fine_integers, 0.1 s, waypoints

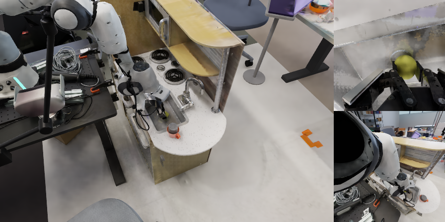R 584 -222 -47, 23 -11 -97, 20 98 -7, 35. Camera 311 -945 945, 24 58 -78, 93 -37 0
58373,-22198,-4723,2787,28794,-1345,3521

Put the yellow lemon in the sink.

58286,-22110,-4587,2806,28792,-1250,4
